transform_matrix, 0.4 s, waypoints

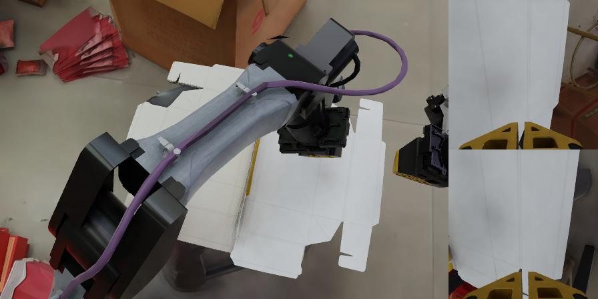R 338 -246 87, 5 49 -87, -11 -86 -50, 0. L 356 -133 84, -8 -49 -87, -9 -86 50, 0. Camera 118 7 700, 34 4 -94, 10 -99 0
right matrix: 0.993 -0.110 0.051 0.338 -0.121 -0.861 0.494 -0.246 -0.010 -0.496 -0.868 0.087; gripper: 0.000
left matrix: 0.993 -0.091 -0.075 0.356 -0.117 -0.862 -0.493 -0.133 -0.020 0.499 -0.867 0.084; gripper: 0.000

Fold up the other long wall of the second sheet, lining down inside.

right matrix: 0.993 -0.098 0.072 0.338 -0.121 -0.759 0.639 -0.258 -0.007 -0.643 -0.765 0.065
left matrix: 0.993 -0.091 -0.081 0.357 -0.119 -0.866 -0.486 -0.143 -0.026 0.492 -0.870 0.050
